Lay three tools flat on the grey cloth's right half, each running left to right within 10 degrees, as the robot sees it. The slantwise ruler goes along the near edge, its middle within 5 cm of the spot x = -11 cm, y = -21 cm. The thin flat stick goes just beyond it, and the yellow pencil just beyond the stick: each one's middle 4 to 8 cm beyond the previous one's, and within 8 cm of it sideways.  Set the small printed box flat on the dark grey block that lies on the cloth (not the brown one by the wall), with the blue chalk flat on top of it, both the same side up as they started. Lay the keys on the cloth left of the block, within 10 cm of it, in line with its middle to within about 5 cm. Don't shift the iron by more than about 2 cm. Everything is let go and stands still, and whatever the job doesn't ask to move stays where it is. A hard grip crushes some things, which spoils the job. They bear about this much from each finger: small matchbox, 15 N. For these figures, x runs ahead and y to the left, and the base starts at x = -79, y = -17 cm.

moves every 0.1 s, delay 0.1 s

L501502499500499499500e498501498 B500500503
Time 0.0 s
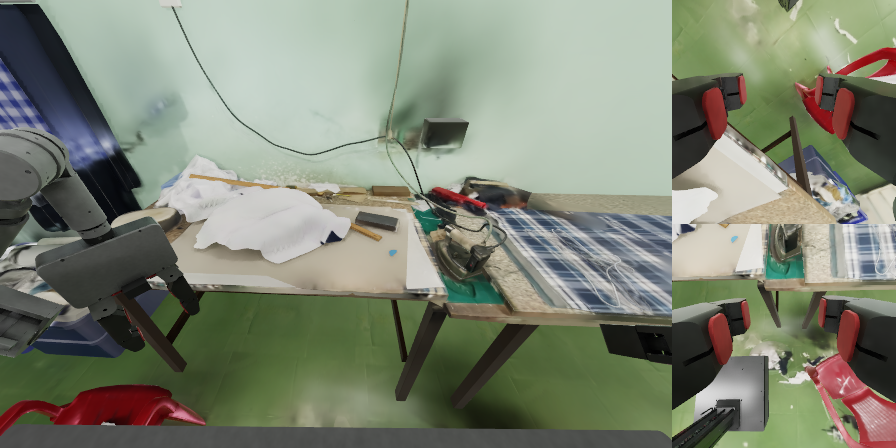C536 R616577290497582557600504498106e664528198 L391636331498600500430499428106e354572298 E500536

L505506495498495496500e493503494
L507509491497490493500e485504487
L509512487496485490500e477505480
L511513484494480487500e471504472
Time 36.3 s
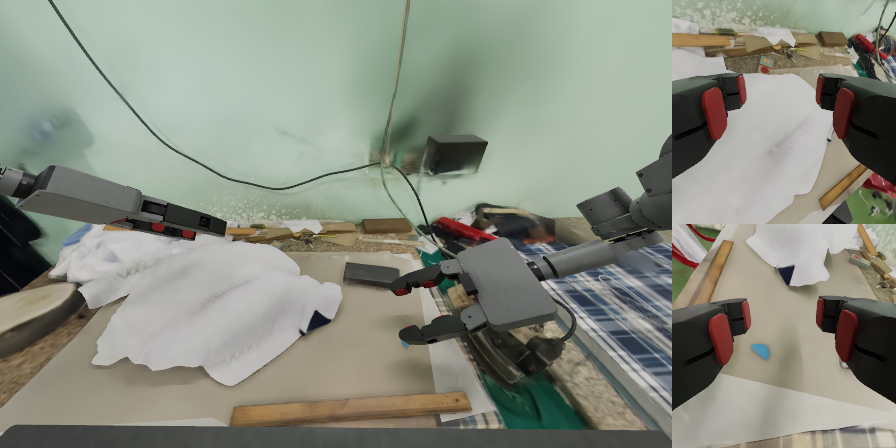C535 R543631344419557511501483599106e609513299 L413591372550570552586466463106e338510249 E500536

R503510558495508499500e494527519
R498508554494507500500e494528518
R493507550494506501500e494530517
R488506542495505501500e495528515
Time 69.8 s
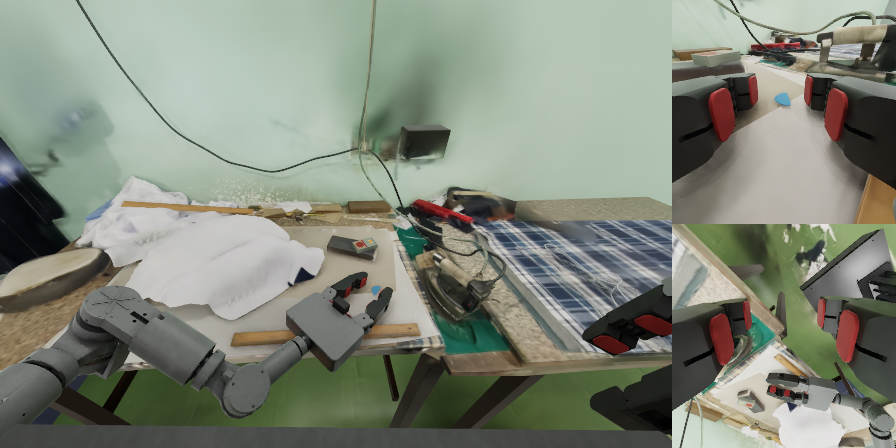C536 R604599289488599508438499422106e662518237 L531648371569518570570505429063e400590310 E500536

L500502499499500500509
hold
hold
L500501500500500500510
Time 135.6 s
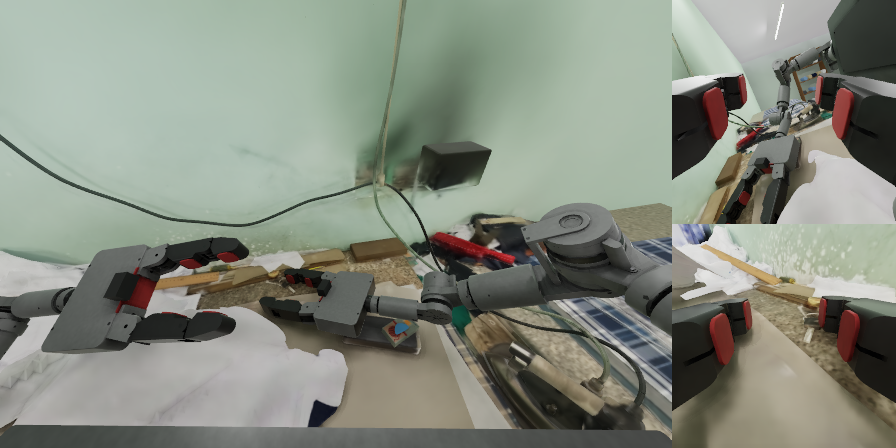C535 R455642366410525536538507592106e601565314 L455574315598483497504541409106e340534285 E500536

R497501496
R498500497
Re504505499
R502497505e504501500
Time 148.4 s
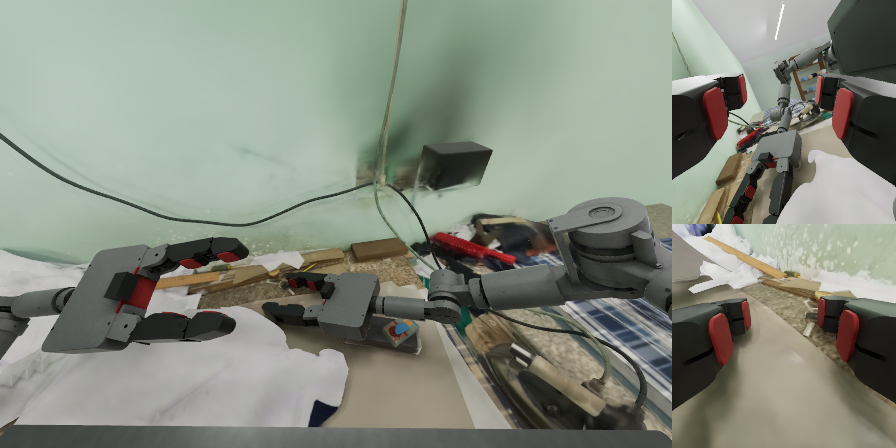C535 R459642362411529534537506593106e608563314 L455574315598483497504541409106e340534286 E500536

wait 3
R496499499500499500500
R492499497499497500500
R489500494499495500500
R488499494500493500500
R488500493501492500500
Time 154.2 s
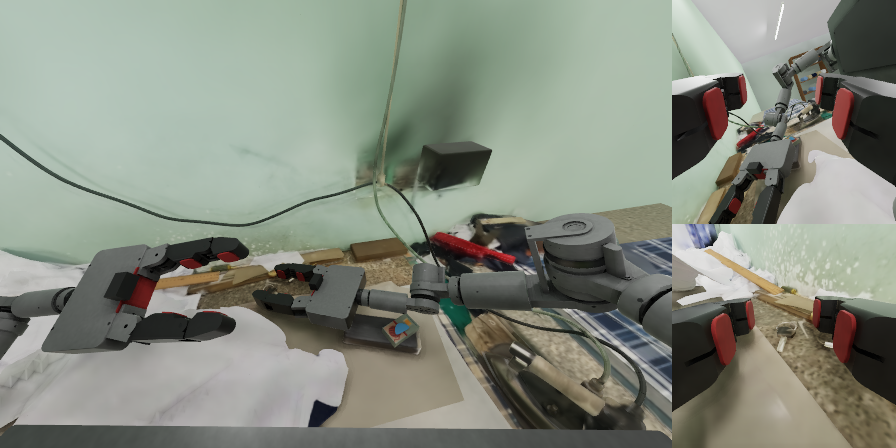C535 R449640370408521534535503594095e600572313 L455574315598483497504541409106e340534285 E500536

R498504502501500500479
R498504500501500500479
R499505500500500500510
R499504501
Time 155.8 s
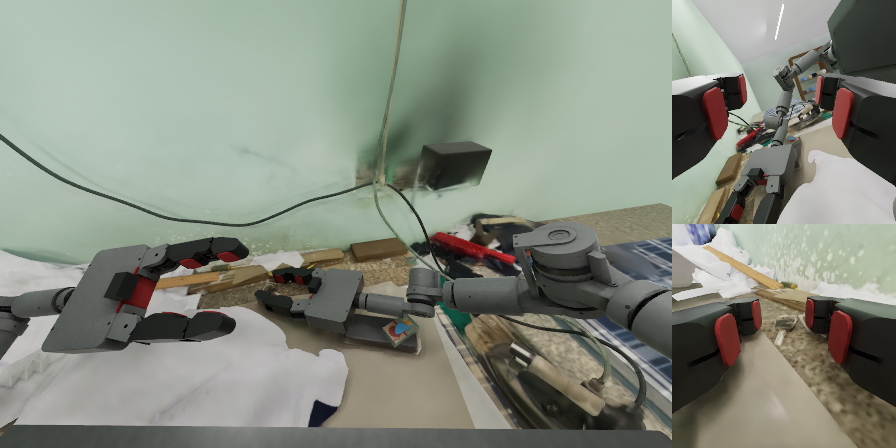C535 R448643370408520534535503594074e598575313 L455574315598483497504541409106e340534285 E500536

R500503500
R500502500
hold
hold
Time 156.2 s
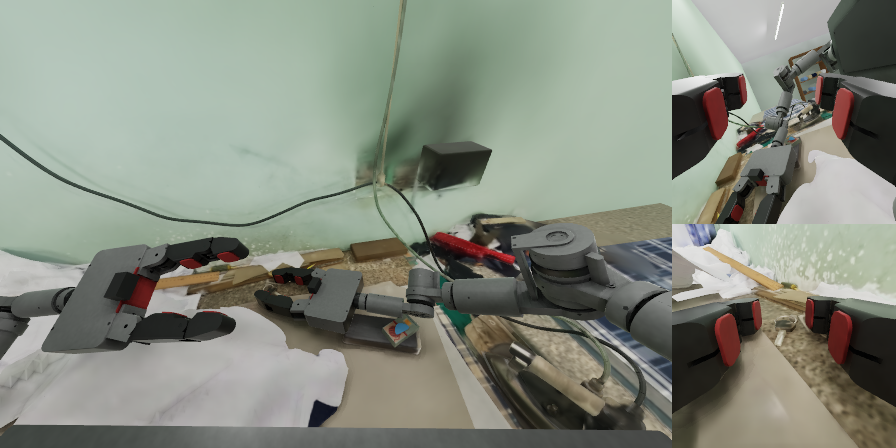C535 R447643371408520534535503594074e597576312 L455574315598483497504541409106e340534285 E500536

R500502500
R500502500
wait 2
R500499501
R499497501
R498500501
R498502501
R499502501
R500503500
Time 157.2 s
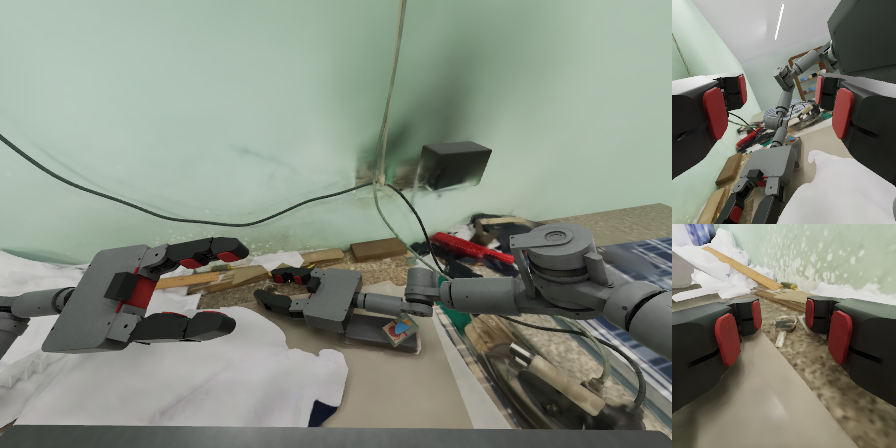C535 R447643371408520534535503594074e596575312 L455574315598483497504541409106e340534285 E500536

R500502500500500500460
R500501500500500500460
R500501500500500500468
R500501500500500500472
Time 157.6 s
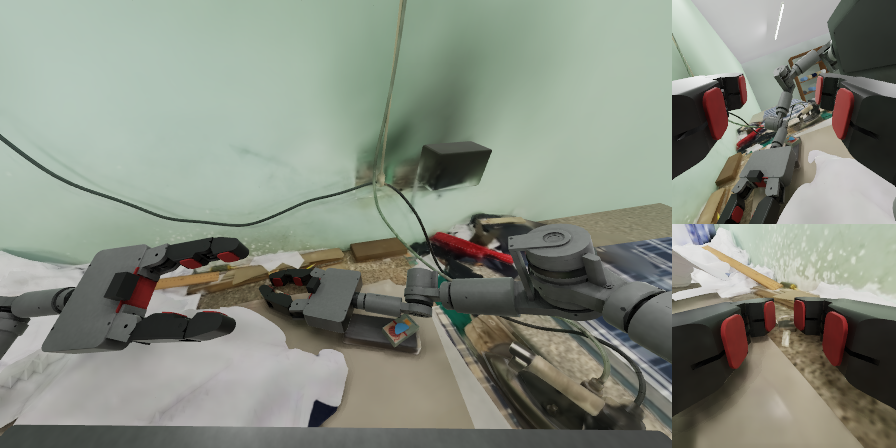C535 R446644371408520534535502594017e596576312 L455574315598483497504541409106e340534285 E500536

hold
hold
hold
hold
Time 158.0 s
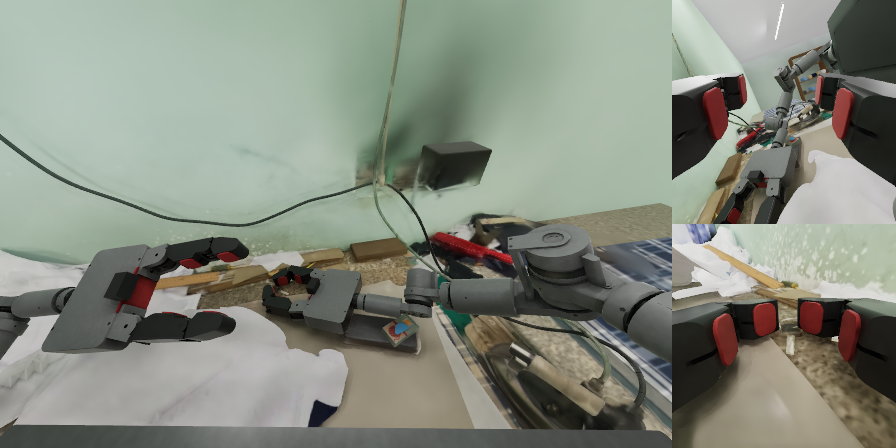C535 R446644371408520534535502594002e596576312 L455574315598483497504541409106e340534285 E500536

R500494500
R500488500
R500486501
R501485501
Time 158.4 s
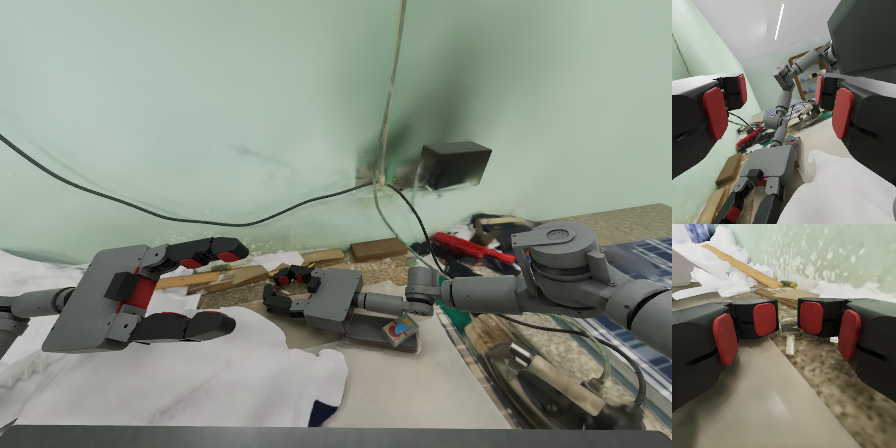C535 R447641371408521534535503594002e598573313 L455574315598483497504541409106e340534285 E500536

R503486500500500499498
R503486499
R503486500501500498498
R503486500
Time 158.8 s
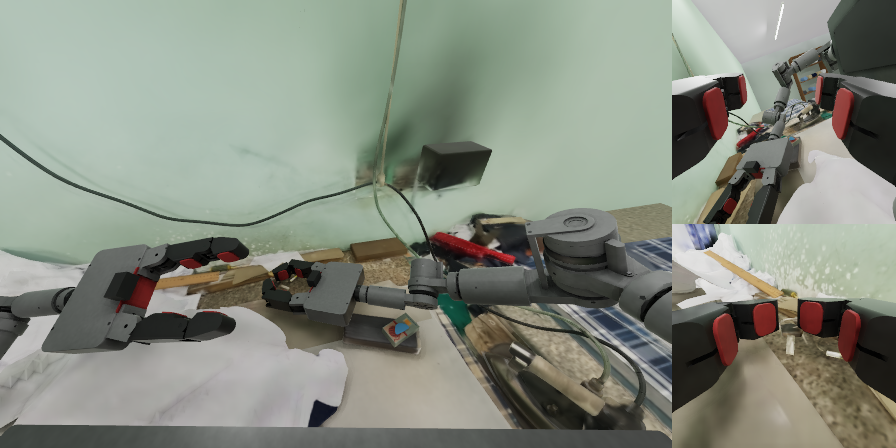C535 R448635370409523534535502594002e601568314 L455574315598483497504541409106e340534285 E500536

R503485500
R503485499
R502490500500500499498
R501496501
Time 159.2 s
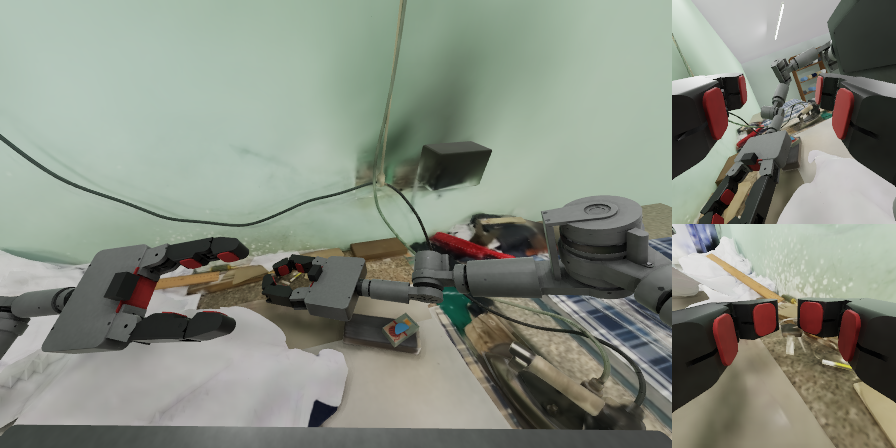C535 R449630370409523534535502594002e603564314 L455574315598483497504541409106e340534285 E500536

hold
hold
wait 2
R500499501e500499500
R499498506499502498498e498494500
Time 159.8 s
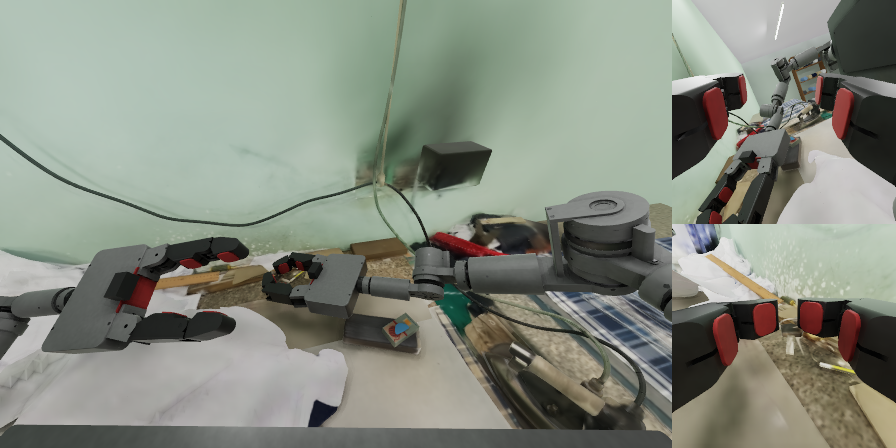C535 R449630371409524534535502594002e602561314 L455574315598483497504541409106e340534285 E500536

R498497511496504496498e495487500
R498495513494506495498e492480500
R498492513493507494498e489474499
R500494510491508492498e488469497
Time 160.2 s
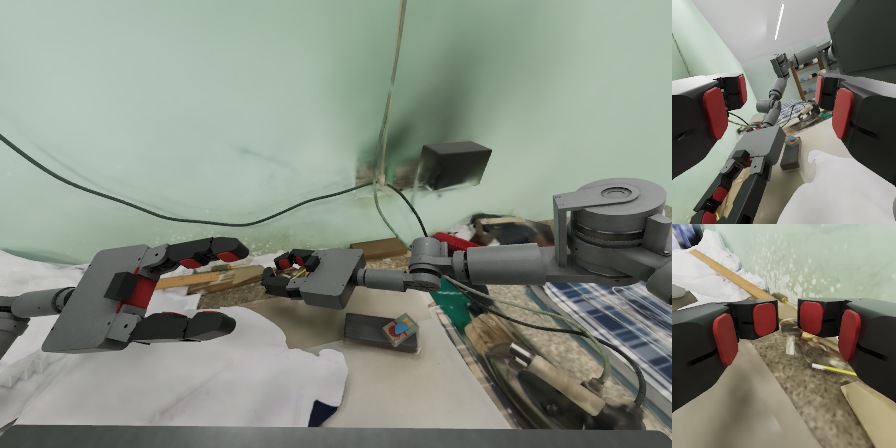C535 R449628376415535540545507589002e599552314 L455574315598483497504541409106e340534285 E500536

R503496505490508490498e487466495
R507497497489509489498e485462493
R512498490489510488498e484461490
R518501483489509487498e485462487
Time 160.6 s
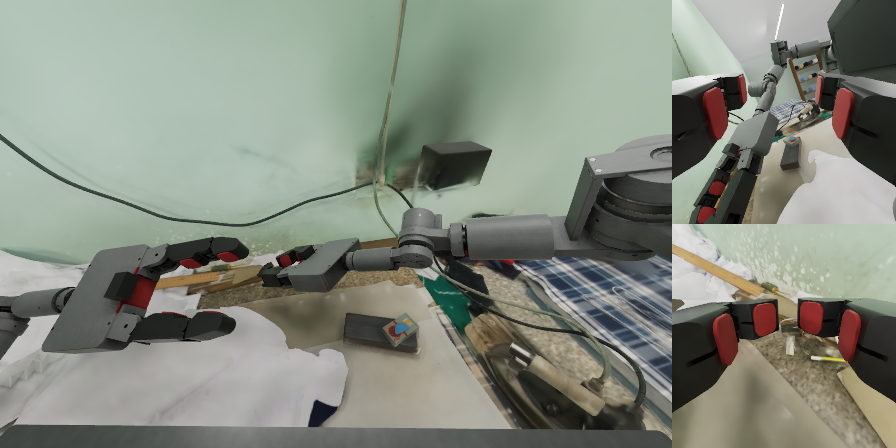C535 R453627374428555542558513581002e593537310 L455574315598483497504541409106e340534285 E500536

R524505474489509485498e484462485
R530505467489509484498e484463482
R534505462490509485498e485466481
R538507461491508485498e486470481
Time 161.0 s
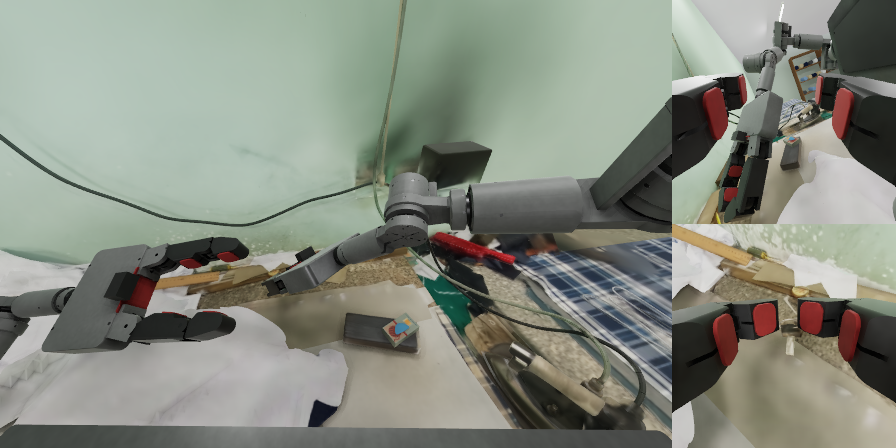C535 R464630362446574541569511572002e587524305 L455574315598483497504541409106e340534285 E500536

R541506463493507485498e487473481
R539504466494507486498e488478482
R534502471496506489498e490483485
R526501478497504492498e493487488
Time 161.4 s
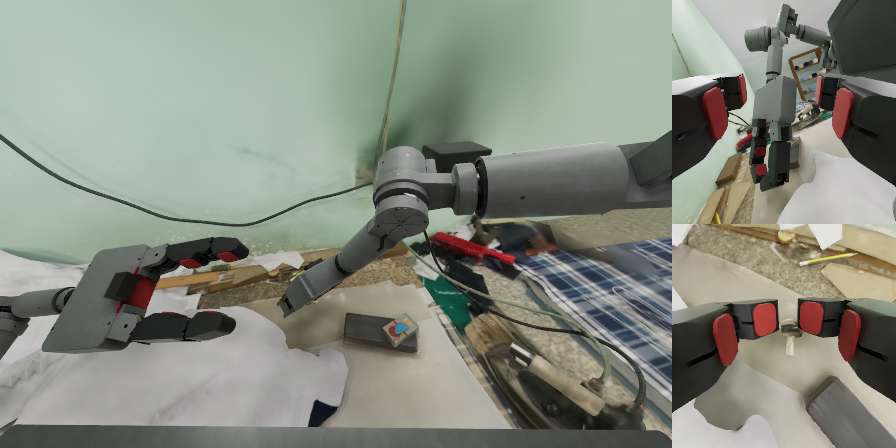C535 R481632346467587537577502563002e583514298 L455574315598483497504541409106e340534285 E500536

R516501489498502495498e495493493
R506500495e497498497
hold
hold
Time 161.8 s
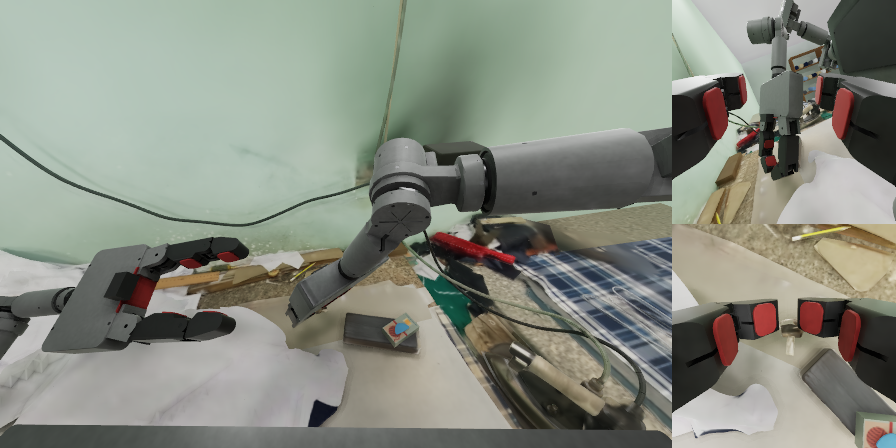C535 R484632344470588536578501562002e581512296 L455574315598483497504541409106e340534285 E500536

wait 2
R500505500
R500509500
R500509500501500500498
R500509500
R500508500e500510508
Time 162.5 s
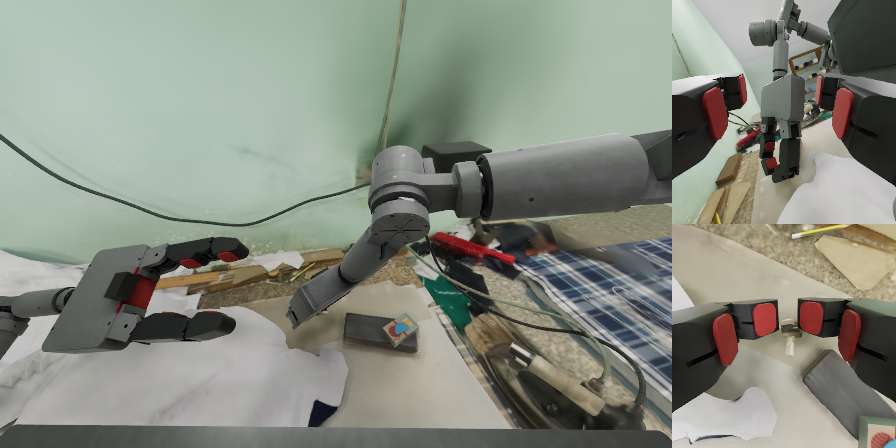C535 R484635344470588537578500562002e581514296 L455574315598483497504541409106e340534285 E500536

R500506500e501512509
R500505500
R501505500
R500505499
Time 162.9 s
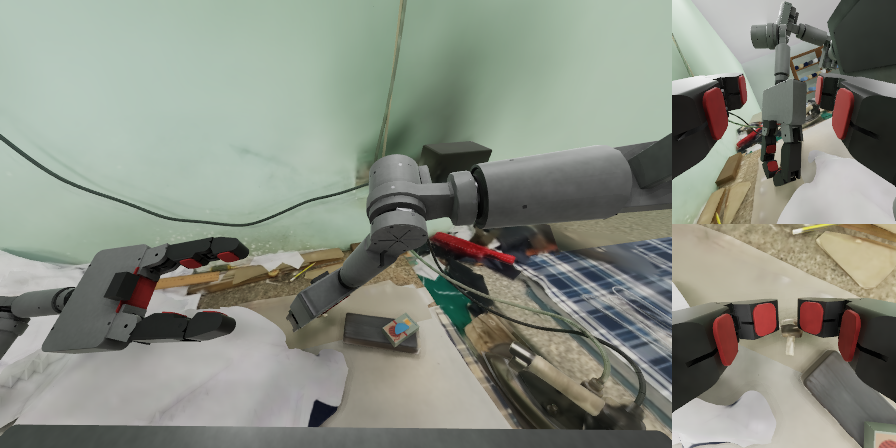C535 R484637344470588537578500562002e581516299 L455574315598483497504541409106e340534285 E500536

R500505499e500509506
R500504500e501511507
R500504500
R500504500
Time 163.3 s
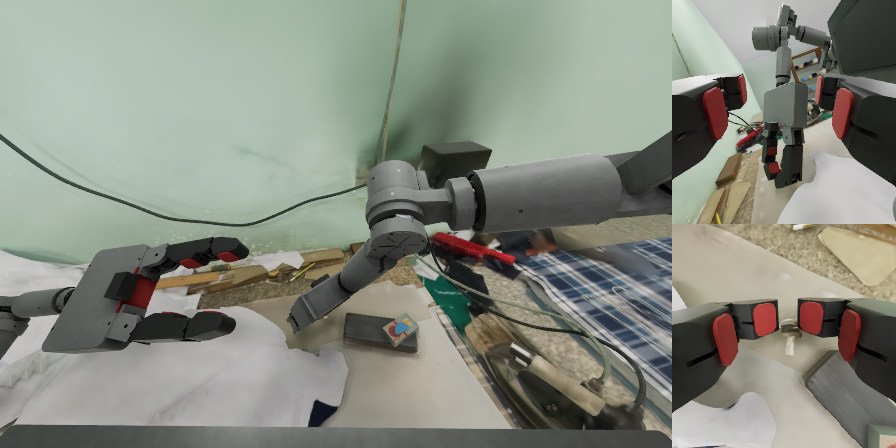C535 R484639344470588537578500562002e582518300 L455574315598483497504541409106e340534285 E500536

R500503499
R500503499
R500503500e501511507
R500502500e502512508
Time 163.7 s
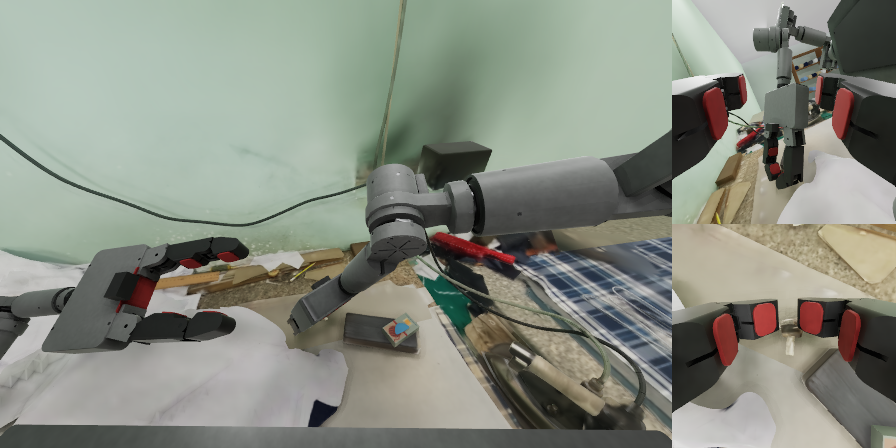C535 R484640344470588537578500563002e582519301 L455574315598483497504541409106e340534285 E500536

R501502500
R501503500
R500502500
R500502500
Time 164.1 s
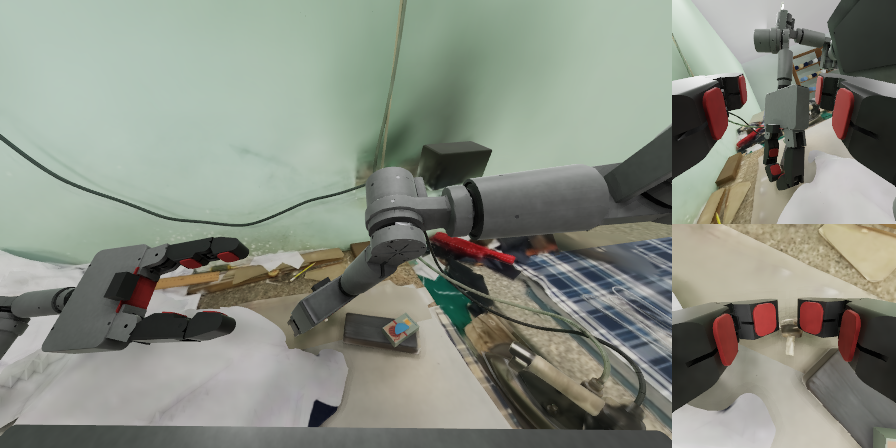C535 R484641344470588537578500562002e583522303 L455574315598483497504541409106e340534285 E500536

R500503500e500511506
R500503500e500513507
R500503501
R500503501
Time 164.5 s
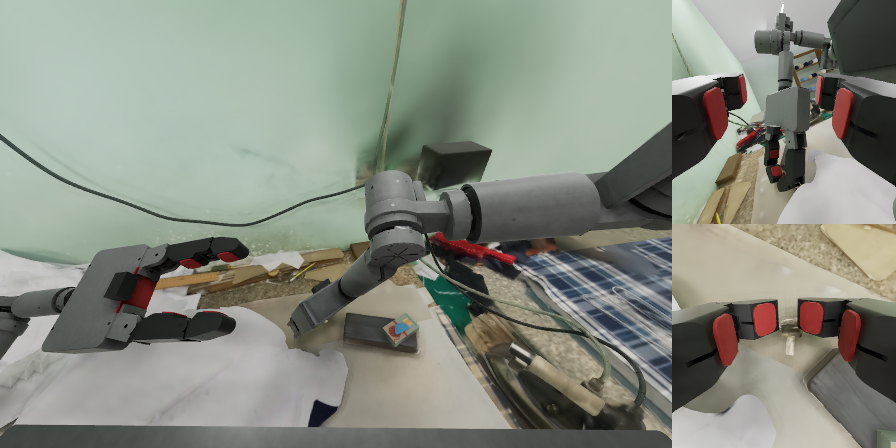C535 R484642344470588537578500563002e583524304 L455574315598483497504541409106e340534285 E500536

hold
hold
Re499505502
Re499505502
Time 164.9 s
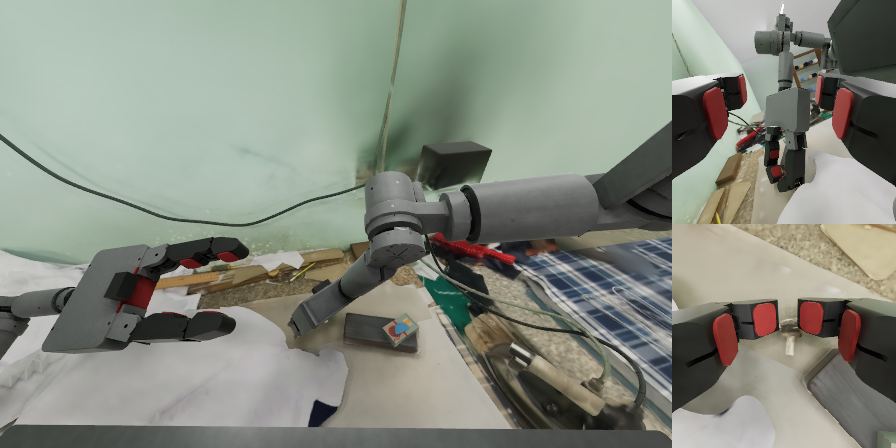C535 R484642344470588537578500563002e583525304 L455574315598483497504541409106e340534285 E500536

hold
R500500500500501500540
R500499500500501500540
R500499500500500499540
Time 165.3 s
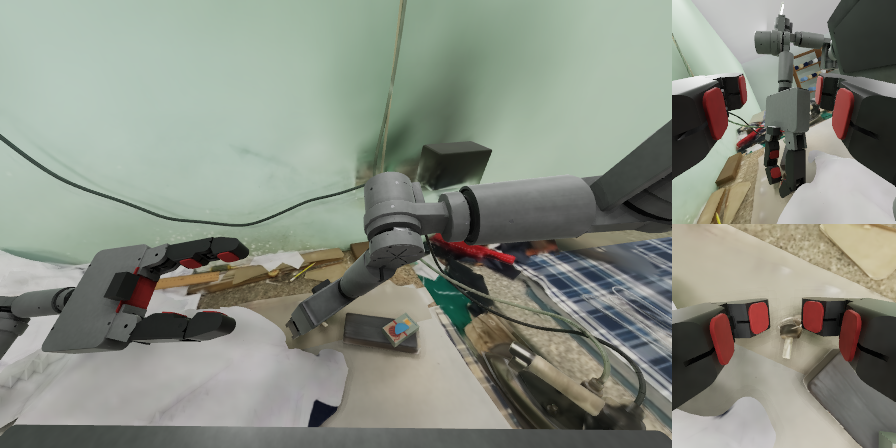C535 R484643344470588537578500562048e583526305 L455574315598483497504541409106e340534285 E500536

R500499499500500499514
R500498500500500500508e503507504
R500497500e504508505
R499492502500500500505
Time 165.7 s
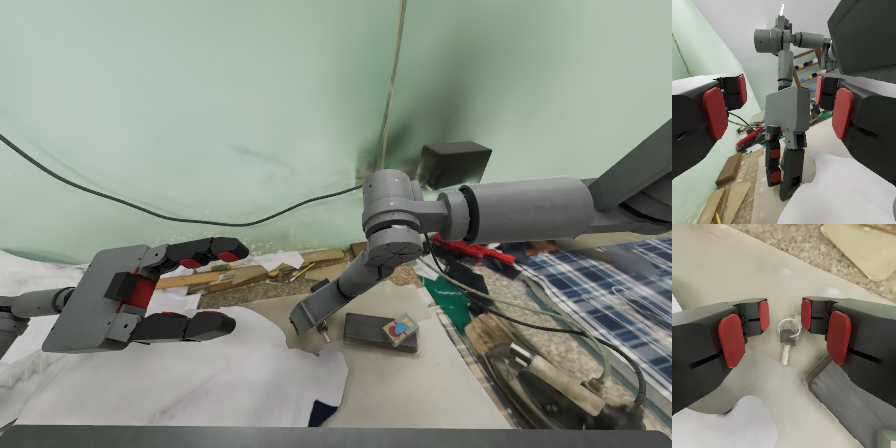C535 R484641344471588537578500562060e583526305 L455574315598483497504541409106e340534285 E500536

R500489503
R499487503
R499487504
R499486504
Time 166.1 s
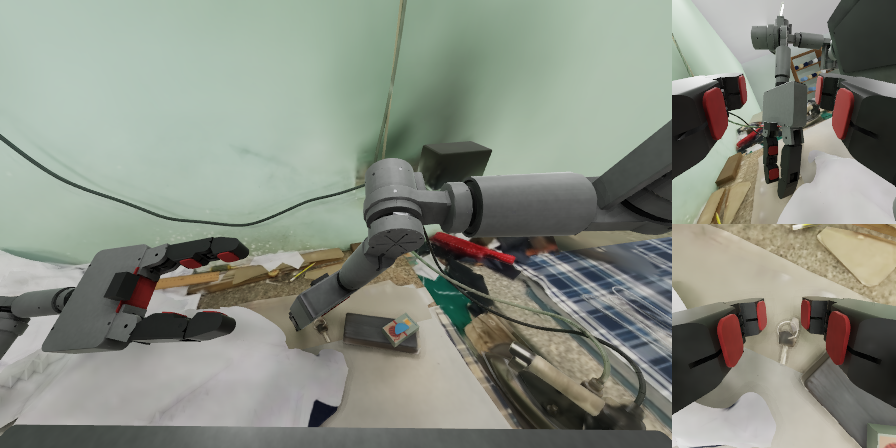C535 R484637345471588537578500562058e584526305 L455574315598483497504541409106e340534285 E500536

R499487504
R499492502e501504502
R499492502500500500526e501505502
R500489503500500500529
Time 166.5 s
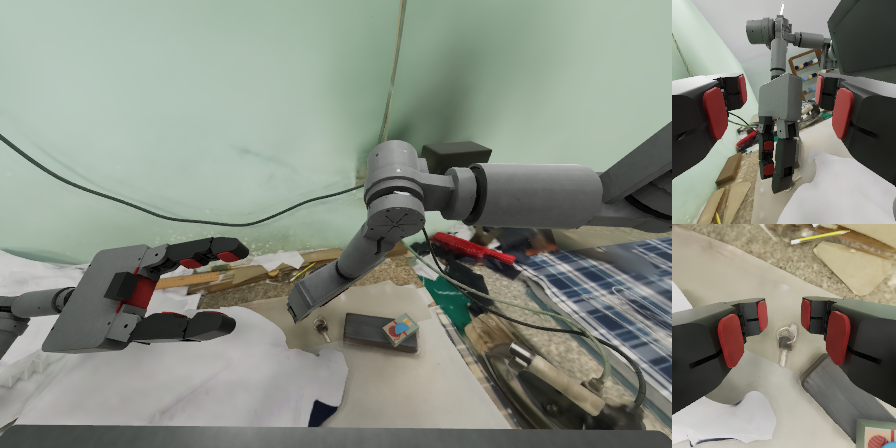C535 R483632346471588537578500562081e584526305 L455574315598483497504541409106e340534285 E500536

R500486504500500500509
R499487503
R499486504
R499489503
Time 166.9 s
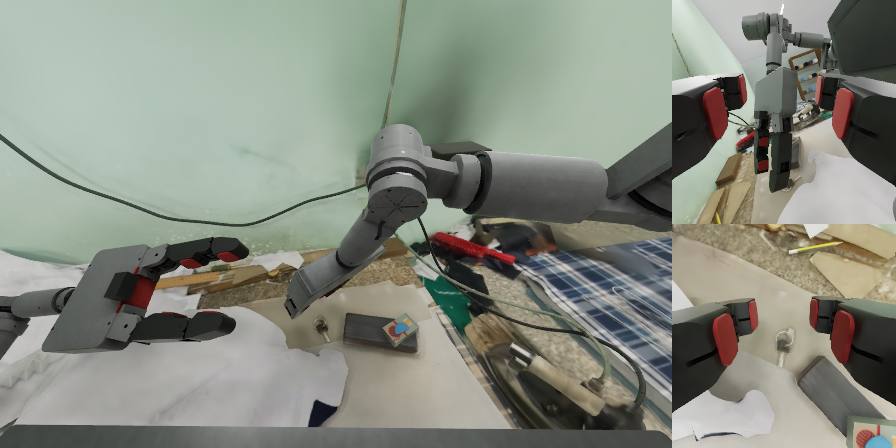C535 R483626348470588537578500562085e584525304 L455574315598483497504541409106e340534285 E500536

R499494501
hold
hold
hold
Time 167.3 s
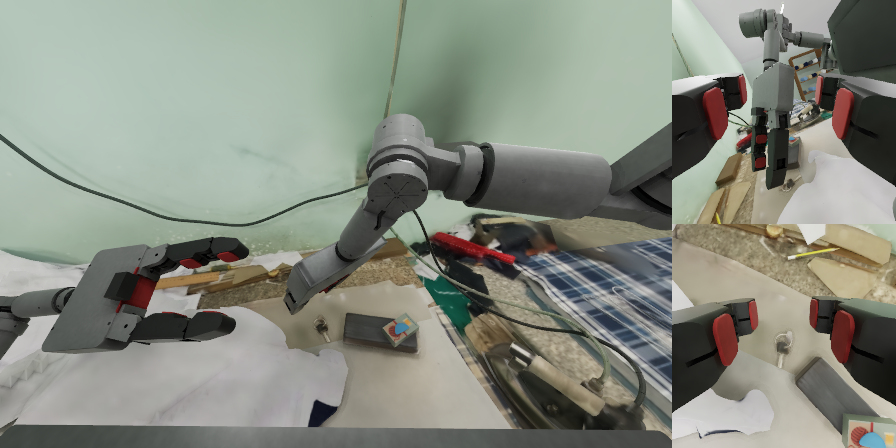C535 R483625349471588537578500562060e583525304 L455574315598483497504541409106e340534285 E500536

R501506501498500499460
R501512503497499497460
R501513504496498496463
R501514504496498497460
R501514504496499497496
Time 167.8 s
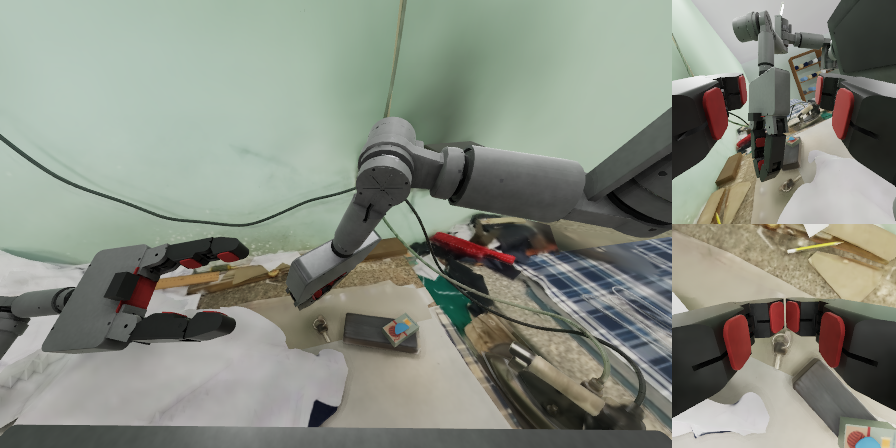C535 R483630351473591533577500564002e581528305 L455574315598483497504541409106e340534285 E500536

R501511502497499497500
R500511501
R499512503e499513505
R499512503e499514505
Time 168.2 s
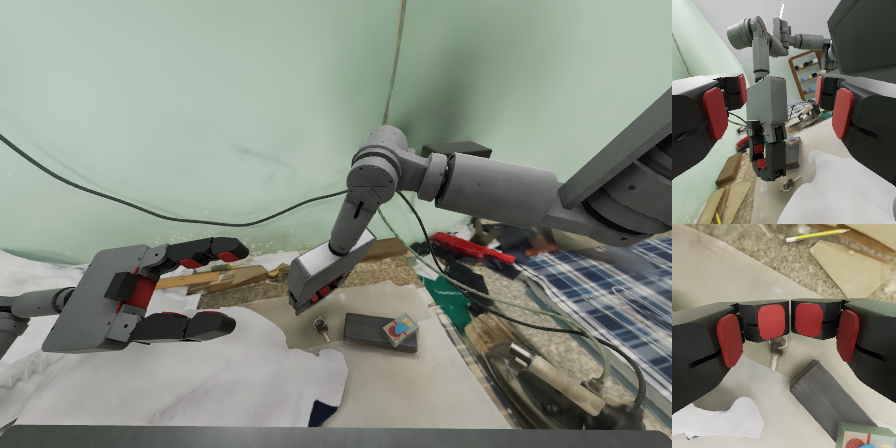C535 R484635352476592530576499565001e578532306 L455574315598483497504541409106e340534285 E500536

R499511503
R500508502
R500507501
R500507501
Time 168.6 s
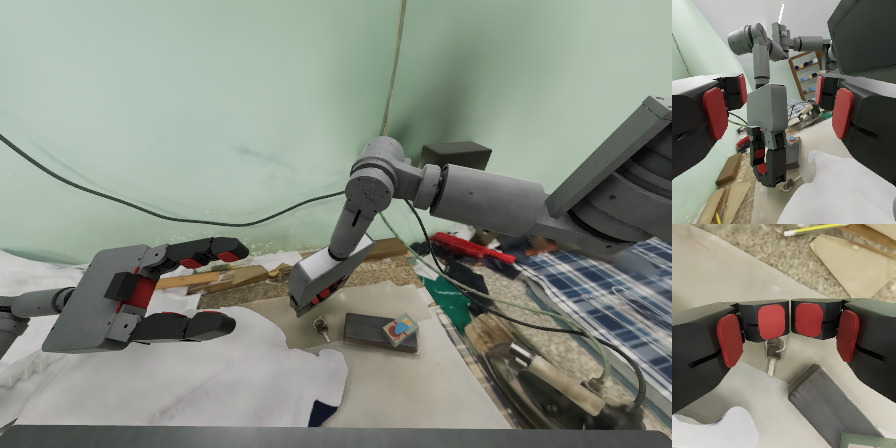C535 R484639353476592530576499565001e578536307 L455574315598483497504541409106e340534285 E500536

R500508500
R500507500
R500506500
R500505500e501509503
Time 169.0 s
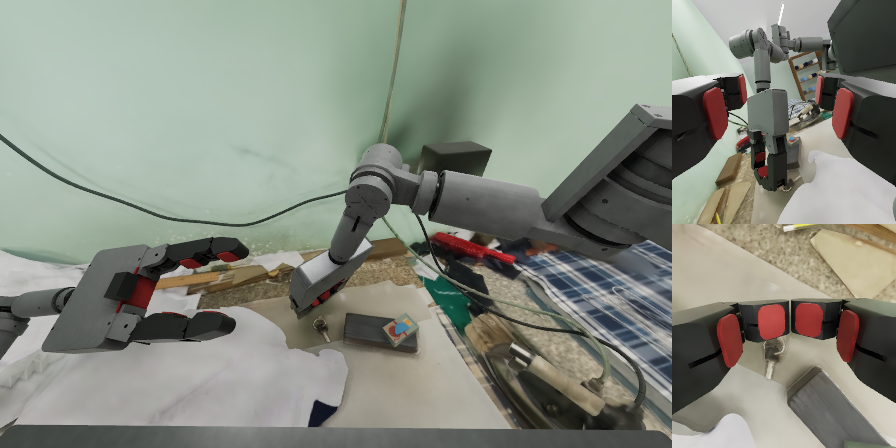C535 R484641353476592530576499565001e578537308 L455574315598483497504541409106e340534285 E500536

R500505500e501510503
R500505500
R501504500
R500504500
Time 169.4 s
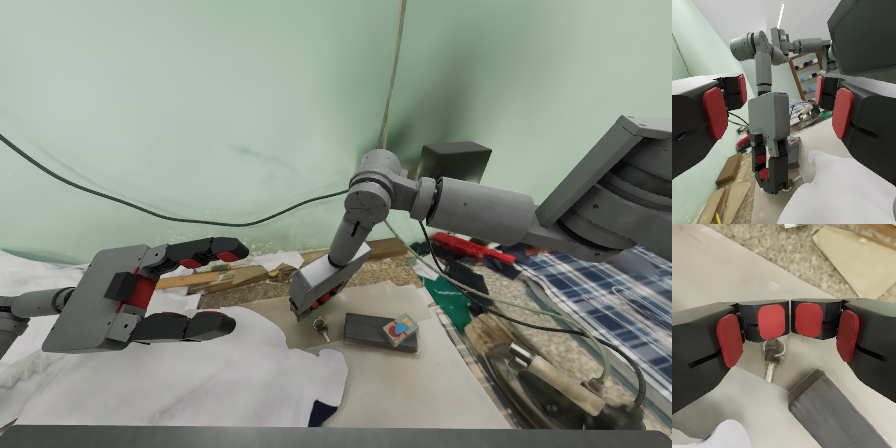C535 R484643353476592530576499565001e578540308 L455574315598483497504541409106e340534285 E500536

R500504500
R500502500
R500502500
R500503500e501508502
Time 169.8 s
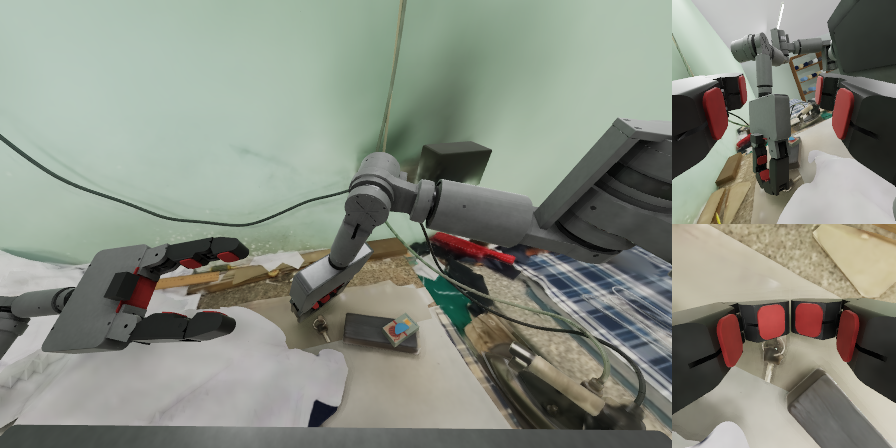C535 R484644353476592530576499565001e578541309 L455574315598483497504541409106e340534285 E500536

R500503500e501509502
R500502500
R501502500
R500503500
